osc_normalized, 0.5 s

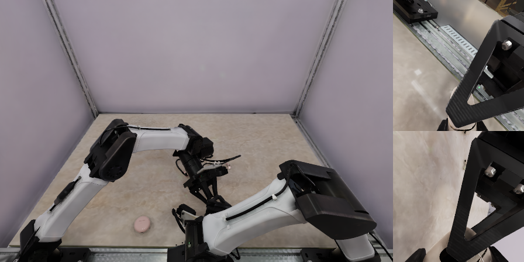R 130 -66 83, 90 -14 -42, 40 -17 90, 56. L 150 -54 84, -78 -48 -39, -62 69 39, 23. Camera -179 -11 642, 77 1 -64, 1 -100 -1

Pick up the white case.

[-0.002, 0.001, -0.002, 0.000, 0.000, 0.000, -0.61, -0.004, -0.002, -0.006, 0.005, -0.009, -0.003, 0.63]
